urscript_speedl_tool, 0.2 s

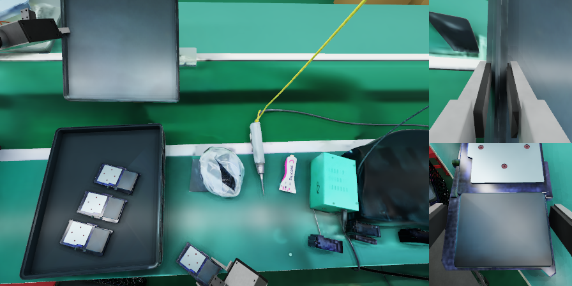R 8 717 -75, -55 75 37, 57 0 82, 64. L -414 454 549, 29 52 80, 93 -34 -12, 9. Camera 741, 3 91 42, 100 -4 0

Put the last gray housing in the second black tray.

speedl(in_tool([0.027, 0.010, -0.022, 0.00, 0.00, 0.00]), a=5) # right
rq_move(182) # right
speedl(in_tool([0.000, 0.000, 0.000, 0.00, 0.00, 0.00]), a=5) # left
rq_move(255) # left
